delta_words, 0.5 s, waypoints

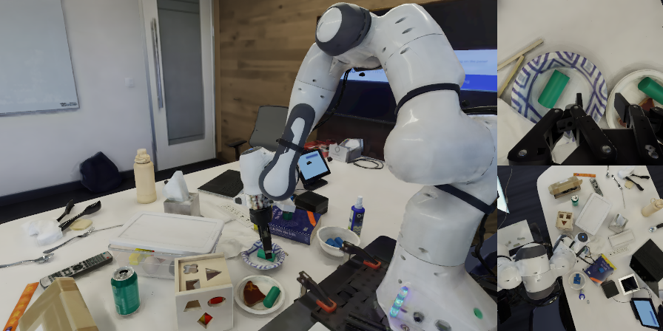R 77 583 784, 19 98 -10, 8 -11 -99, 47. Camera 661, 1 34 94, 100 -2 0

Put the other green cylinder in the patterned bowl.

R left 1 up 5 near 58 tipnear 10 ccw 36 tipleft 6 close 1
